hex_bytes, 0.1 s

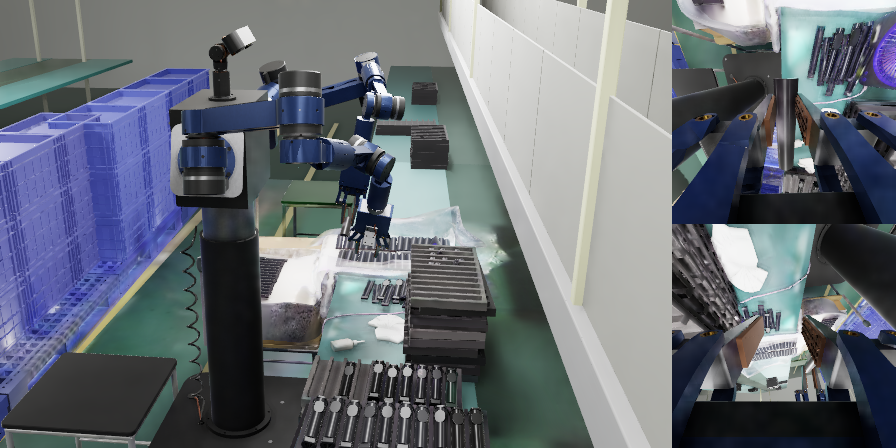R 79 688 1690, -8 82 57, -98 -17 11, 40. L 33 677 1894, -16 99 2, 98 16 -11, 20. Camera 928, 0 34 94, 100 0 0

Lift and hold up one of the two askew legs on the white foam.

6F988E85D7FA81F81774B800800800800800800FFF
